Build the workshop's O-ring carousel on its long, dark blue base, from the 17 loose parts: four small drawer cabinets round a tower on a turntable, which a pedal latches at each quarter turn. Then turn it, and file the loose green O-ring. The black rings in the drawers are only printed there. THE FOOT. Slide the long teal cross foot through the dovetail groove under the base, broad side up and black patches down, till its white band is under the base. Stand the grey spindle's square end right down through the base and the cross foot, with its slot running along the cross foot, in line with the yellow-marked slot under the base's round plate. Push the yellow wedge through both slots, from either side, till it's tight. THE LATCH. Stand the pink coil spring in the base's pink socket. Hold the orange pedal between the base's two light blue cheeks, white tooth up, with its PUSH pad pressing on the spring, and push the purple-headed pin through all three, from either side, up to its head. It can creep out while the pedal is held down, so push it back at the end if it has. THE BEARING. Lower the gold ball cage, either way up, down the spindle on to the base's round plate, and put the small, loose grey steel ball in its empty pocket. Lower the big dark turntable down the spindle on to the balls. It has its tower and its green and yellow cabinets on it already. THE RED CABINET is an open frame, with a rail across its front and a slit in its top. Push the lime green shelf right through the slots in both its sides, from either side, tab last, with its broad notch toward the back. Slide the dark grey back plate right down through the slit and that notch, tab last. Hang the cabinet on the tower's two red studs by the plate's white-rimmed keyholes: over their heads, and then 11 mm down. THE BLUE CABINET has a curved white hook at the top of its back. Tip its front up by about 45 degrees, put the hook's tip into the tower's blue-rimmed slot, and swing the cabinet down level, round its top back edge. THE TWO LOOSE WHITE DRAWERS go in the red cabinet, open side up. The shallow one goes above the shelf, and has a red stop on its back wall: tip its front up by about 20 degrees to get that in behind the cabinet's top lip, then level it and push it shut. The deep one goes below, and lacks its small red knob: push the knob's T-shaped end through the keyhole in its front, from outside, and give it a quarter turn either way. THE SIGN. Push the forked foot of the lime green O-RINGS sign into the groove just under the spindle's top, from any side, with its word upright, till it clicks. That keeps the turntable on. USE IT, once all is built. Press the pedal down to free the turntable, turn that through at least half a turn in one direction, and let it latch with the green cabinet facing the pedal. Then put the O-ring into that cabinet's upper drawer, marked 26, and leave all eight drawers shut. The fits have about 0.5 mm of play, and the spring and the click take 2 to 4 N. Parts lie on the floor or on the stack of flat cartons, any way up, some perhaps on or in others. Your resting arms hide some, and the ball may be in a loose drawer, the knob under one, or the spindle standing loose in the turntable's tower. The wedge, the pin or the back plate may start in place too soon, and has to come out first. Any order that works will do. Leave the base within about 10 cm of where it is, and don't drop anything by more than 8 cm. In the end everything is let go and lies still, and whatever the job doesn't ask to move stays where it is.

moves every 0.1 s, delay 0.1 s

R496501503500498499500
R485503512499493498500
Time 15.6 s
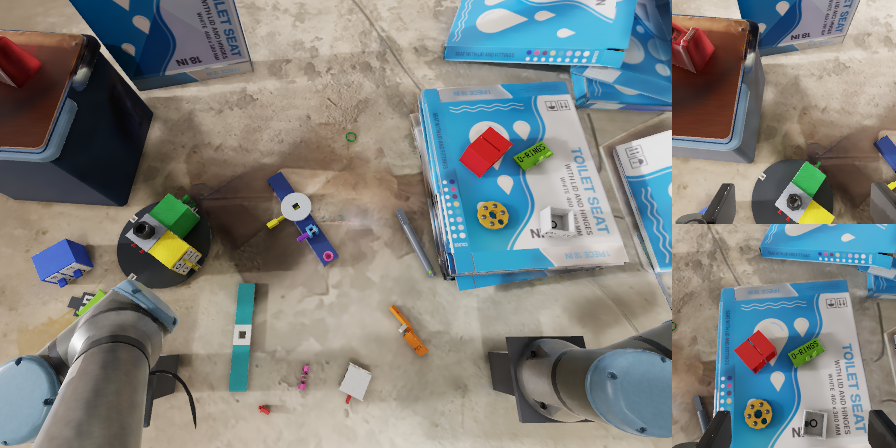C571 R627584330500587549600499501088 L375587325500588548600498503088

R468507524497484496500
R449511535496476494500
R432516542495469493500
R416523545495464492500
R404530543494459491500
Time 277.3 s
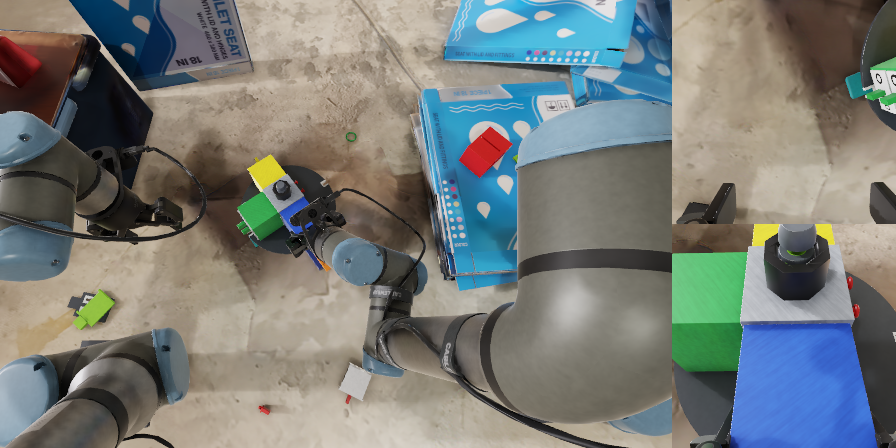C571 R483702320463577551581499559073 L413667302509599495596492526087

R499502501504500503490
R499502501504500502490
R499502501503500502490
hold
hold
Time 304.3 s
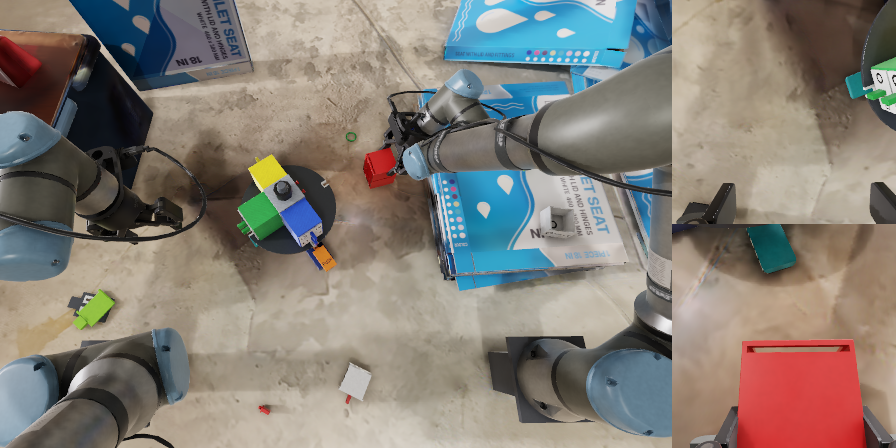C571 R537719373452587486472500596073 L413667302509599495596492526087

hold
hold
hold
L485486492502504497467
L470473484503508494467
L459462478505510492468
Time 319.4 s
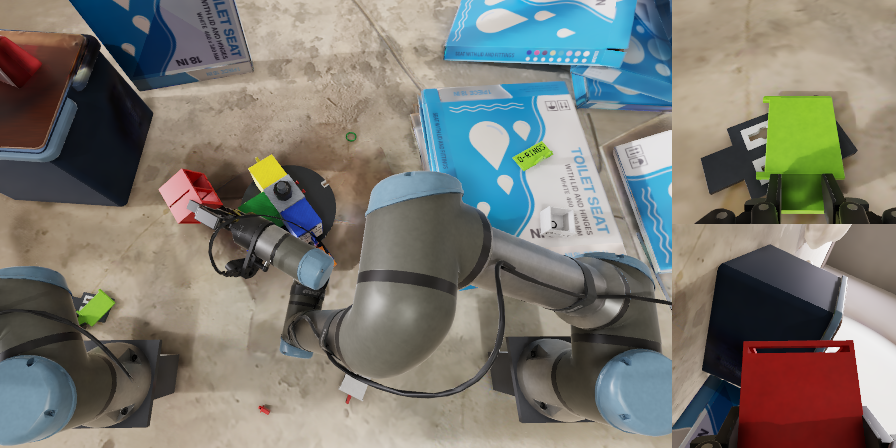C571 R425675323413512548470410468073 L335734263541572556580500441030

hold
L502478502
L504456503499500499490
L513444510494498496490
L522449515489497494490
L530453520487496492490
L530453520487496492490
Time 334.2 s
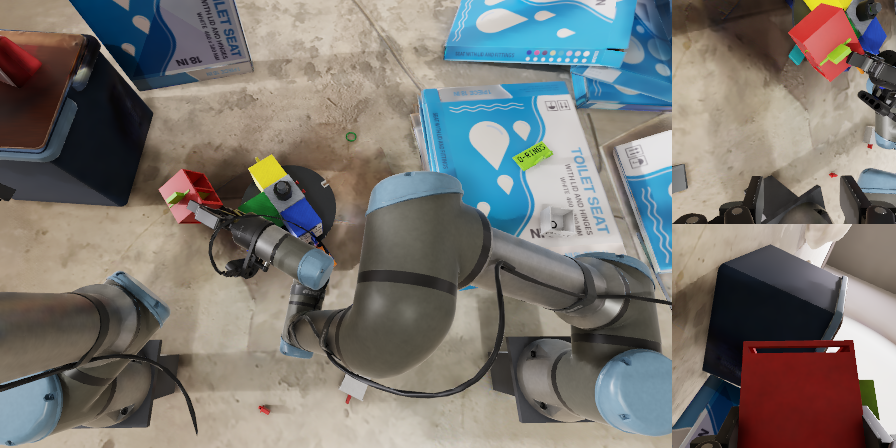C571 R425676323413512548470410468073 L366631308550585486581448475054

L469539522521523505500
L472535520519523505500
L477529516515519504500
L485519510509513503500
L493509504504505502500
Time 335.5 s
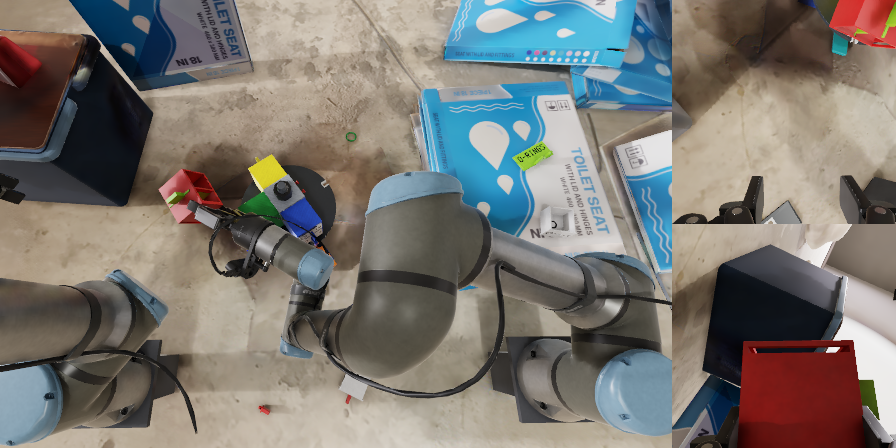C571 R425676323413512548470410468073 L353649317540592497568469434054

L479528497505507502500
L474537495506510504500
L470544493507512505500
L468550490507514505500
L466554486507515506500
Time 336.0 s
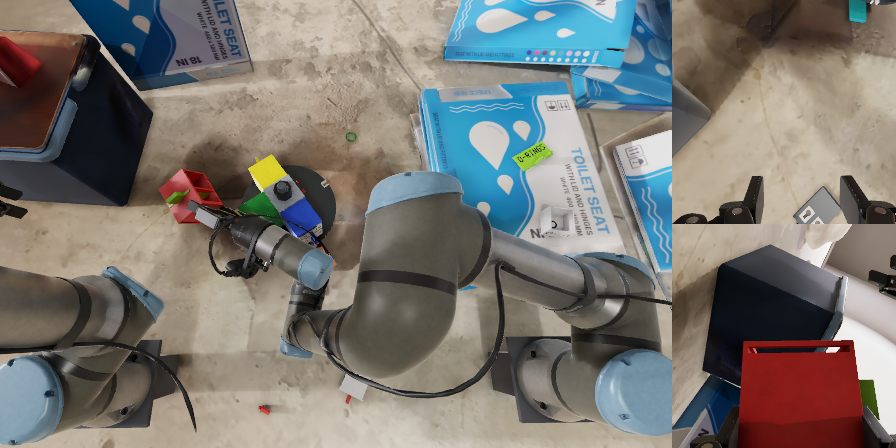C571 R425676323413512548470410468073 L340666315534594500557480421054

L467557481507517506500
L469558477507518507500
L473557473507519508500
L477556470506519509500
L481552467505520509500
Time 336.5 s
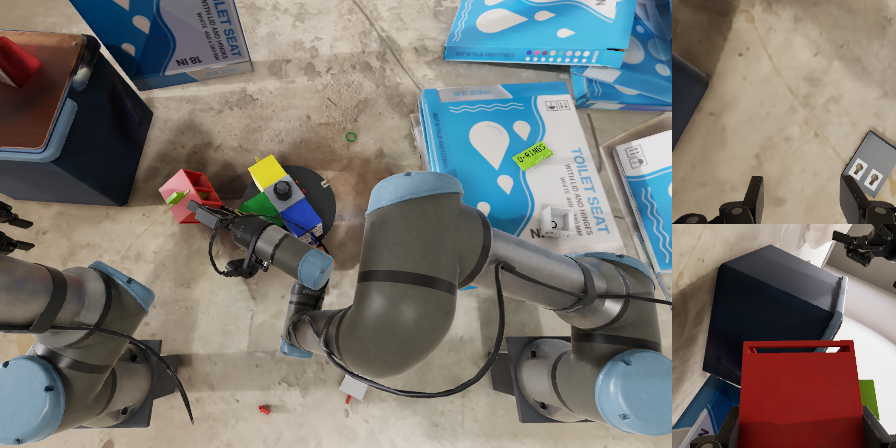C571 R425676323413512548470410468073 L327692304522597503534495406054

L485548466504520508500
L490543465503519508500
L495538465502518508500
L498532466501518508500
L501526469501517507500
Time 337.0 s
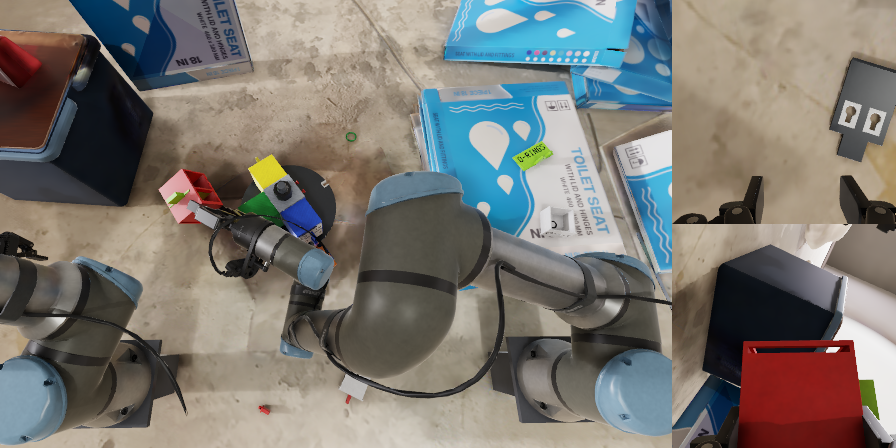C571 R425676323413512548470410468073 L323710290511599503507502400054

L503520472500516506500
L504515475499514506500
L504511478499512505500
L504508482499509504500
L504505487499507502500
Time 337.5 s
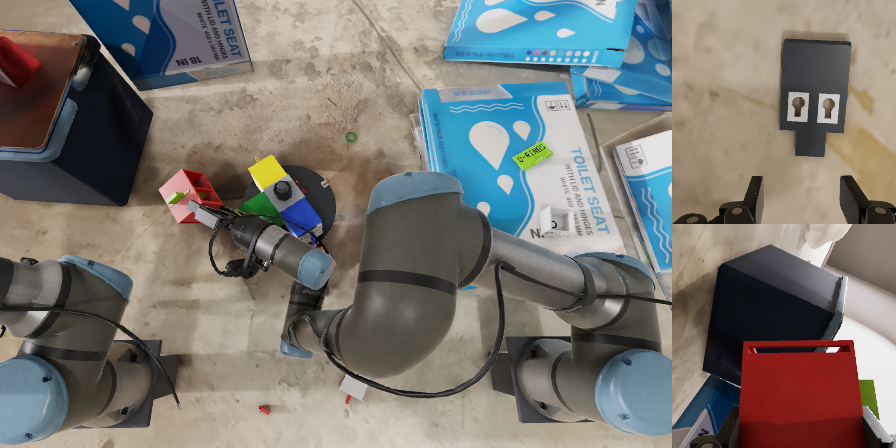C571 R425676323413512548470410468073 L324718277501600501483501401054

L503503493499504502500
L501502497
hold
hold
hold
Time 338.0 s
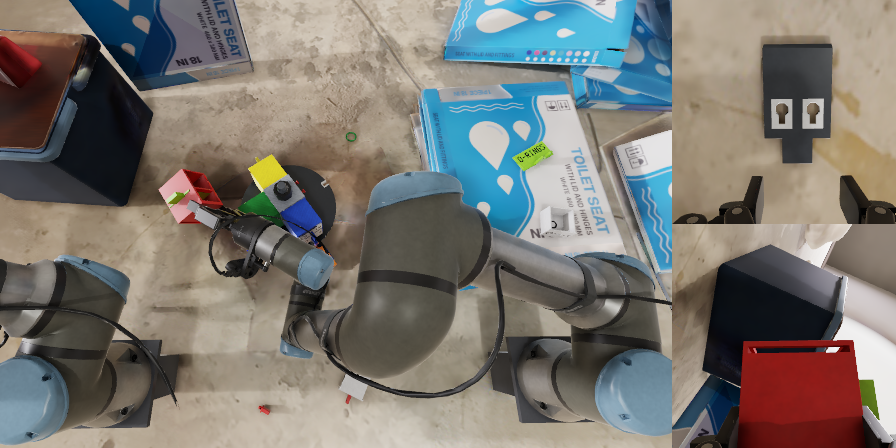C571 R425676323413512548470410468073 L325719275500600500480500402054

hold
L500506500
L500511500
L500516500
L500515500
L500510500
L500509500
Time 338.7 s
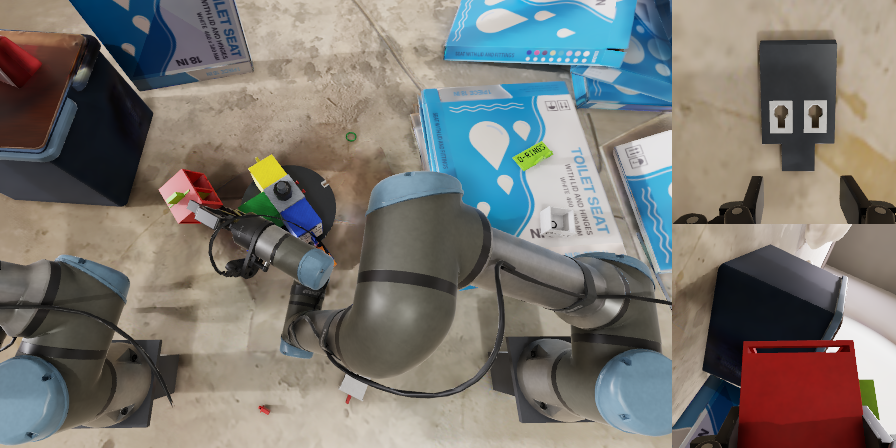C571 R425676323413512548470410468073 L325724275500600500480500402054

L499509500500501499500
L500511499
L500509500
L501509500
L500509501
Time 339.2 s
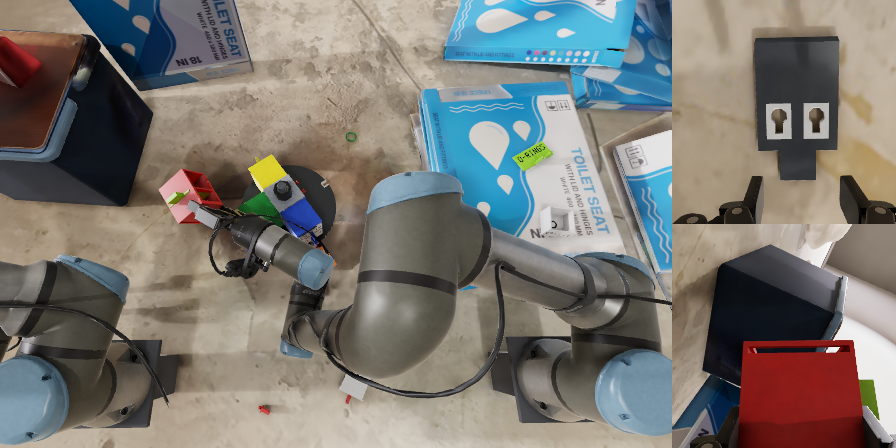C571 R425676323413512548470410468073 L325729275501600500479500402054

L500508500
L500507501
L500506500
L500506501
L500505500
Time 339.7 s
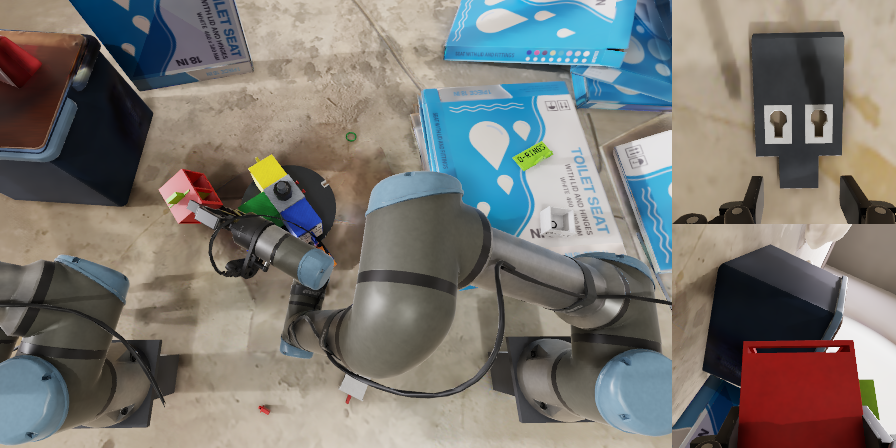C571 R425676323413512548470410468073 L325732275501600500479500402054

L500504501
L500504501
L500503501
L501503500
L501503500
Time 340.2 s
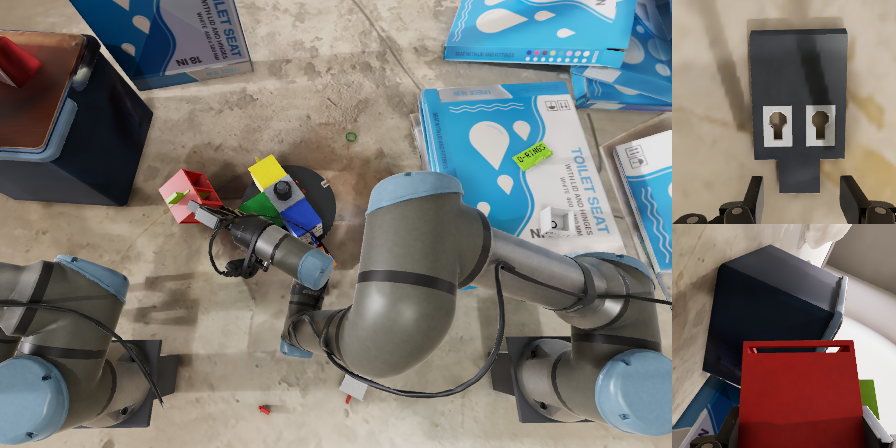C571 R425676323413512548470410468073 L325733275501600500479500402054

L501503500
L500503501
L500503501
L500503501
L501503500
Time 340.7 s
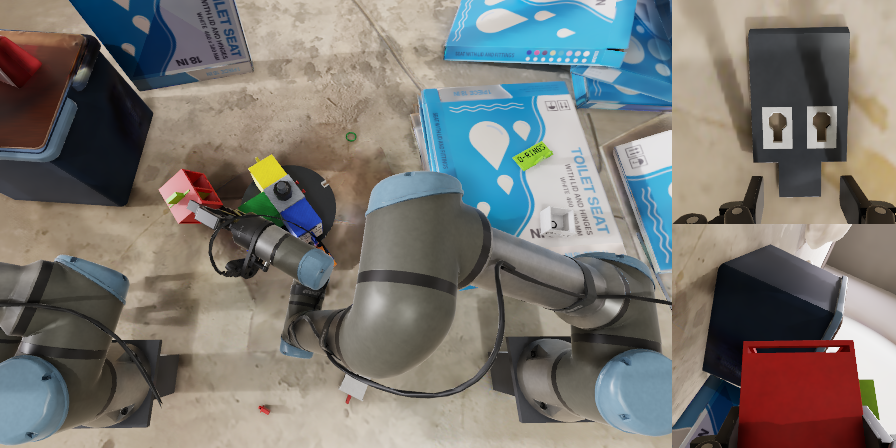C571 R425676323413512548470410468073 L325735275501600500479500402054

L500503501
L500503501
L500503501
L500503500
L500502500
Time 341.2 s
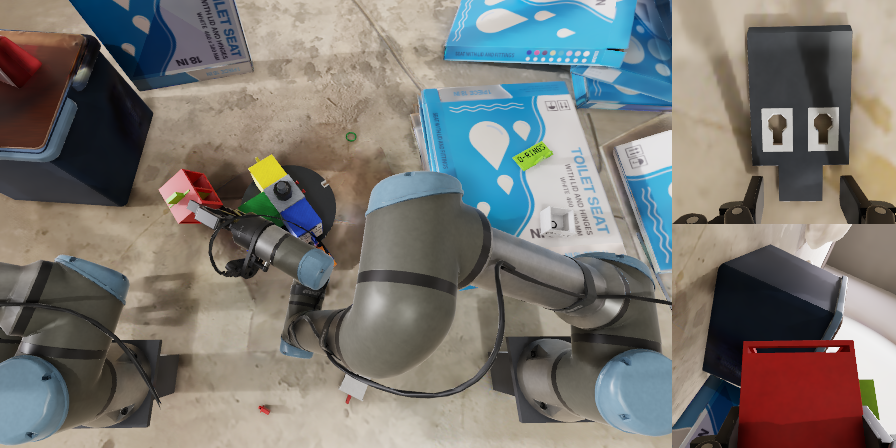C571 R425676323413512548470410468073 L325736275501600500479500402054

hold
hold
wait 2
L500500500500500500460
L500500500500500500460
L500500500500500500460
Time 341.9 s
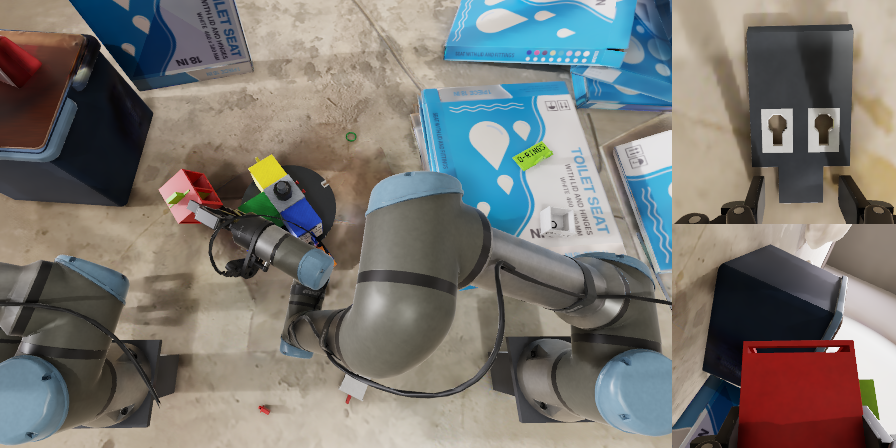C571 R425676323413512548470410468073 L325736275501600500479500402037

L500500500500500500463
L500500500500500500470
L500500500500500500471
R501476500494504504490 L500500500500500500471
R501453501488508507490
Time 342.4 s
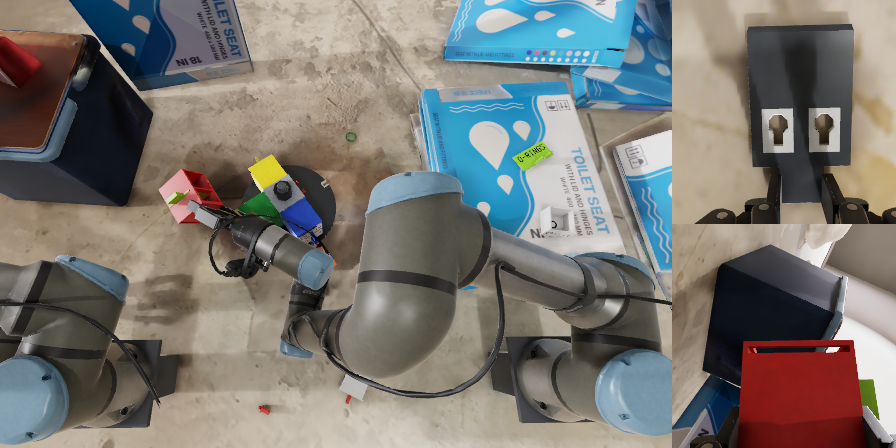C571 R425674323413512549471409470073 L325736275501600500479500402030

R501434501483511510490
R500436501483511510490
R500436500483511510490
R500436500483511509490
R501435500483511509490
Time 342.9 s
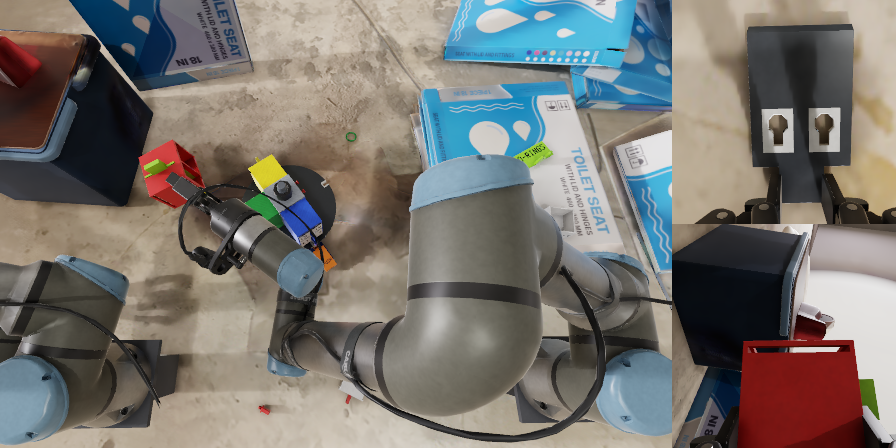C571 R425647324420513559482402497073 L325736275501600500479500402030

R501436500483511510490
R500460500490507506490
R500483500496503503490
hold
hold
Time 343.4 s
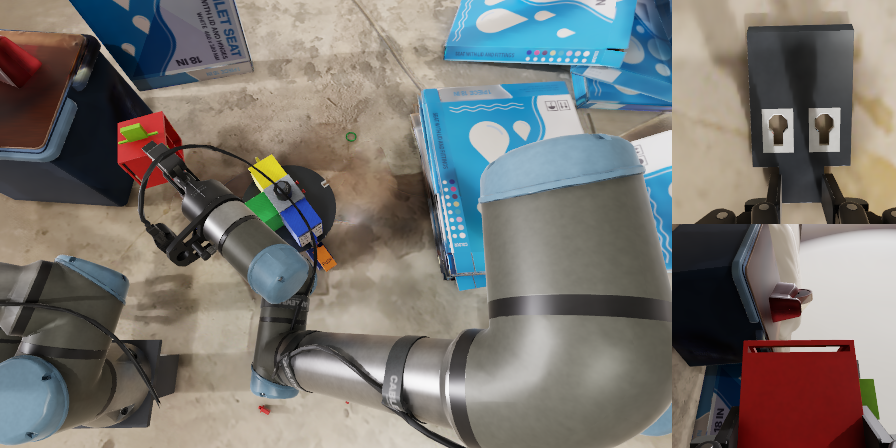C571 R426628324426516565492402516073 L325736275501600500479500402030

R500503500
R500503500
R500502500
hold
hold
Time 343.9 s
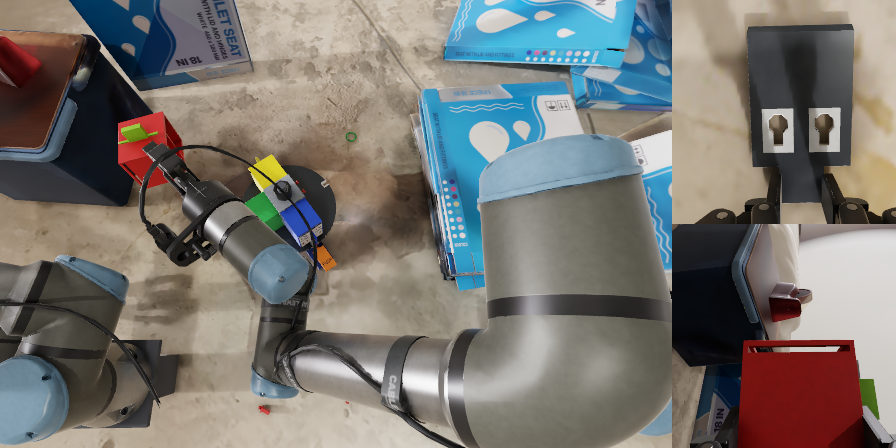C571 R426628324426516565492402516073 L325736275501600500479500402030

hold
R499502500
R497507501497502502490
R493513504494504504490
R490520506491507507490
R488527508490509509490
R487534508488511512490
